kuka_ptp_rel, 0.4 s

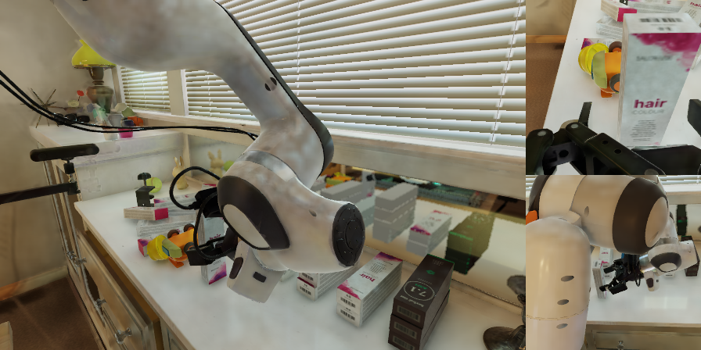R joints -25 25 -1 -122 56 98 29, 483 0 89, 1 91 -42, 100 0 1, 87. Camera 215 -469 388, 63 72 -28, 75 -66 -2

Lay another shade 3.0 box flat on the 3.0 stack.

PTP_REL {A1 0.30, A2 -0.36, A3 -0.22, A4 -0.26, A5 0.07, A6 0.33, A7 0.08}
GRIP(87.8)
